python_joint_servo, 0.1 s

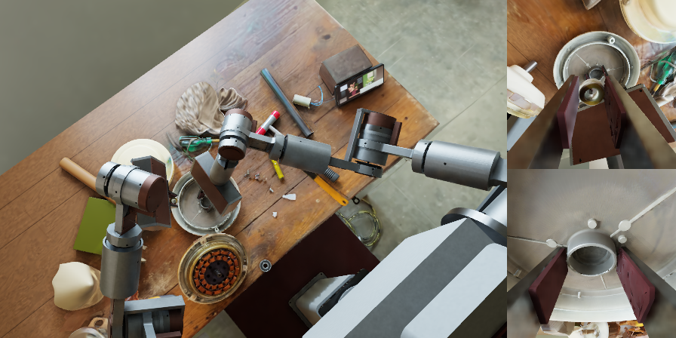R joints 146 -109 -124 -45 34 86 133, 473 101 26, 3 36 -93, -100 8 0, 40. L joints -132 -93 132 -95 -41 119 -117, 496 171 177, -7 -18 -98, 84 -54 4, 20. Camera 206 153 1206, 21 -18 -96, -65 -76 0
right.servo_j([2.546, -1.896, -2.164, -0.783, 0.590, 1.500, 2.320])
right.gripper.move(0.040)
left.servo_j([-2.297, -1.623, 2.301, -1.659, -0.719, 2.078, -2.041])
left.gripper.move(0.020)

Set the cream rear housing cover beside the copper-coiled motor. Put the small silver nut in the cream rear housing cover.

right.servo_j([2.551, -1.890, -2.191, -0.780, 0.616, 1.488, 2.331])
right.gripper.move(0.058)
left.servo_j([-2.297, -1.627, 2.307, -1.657, -0.720, 2.077, -2.037])
left.gripper.move(0.000)
